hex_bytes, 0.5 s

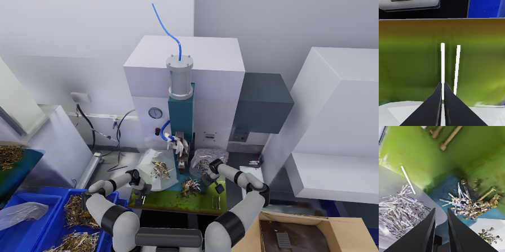R 116 1091 553, -9 98 15, -80 2 -59, 16. L -295 1185 509, 0 100 -1, -100 0 9, 2. Camera 1201, 0 72 69, 100 0 0

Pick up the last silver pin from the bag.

8A74FF91696F8DB5D5D127FC7F56CE7E07FA7FED12
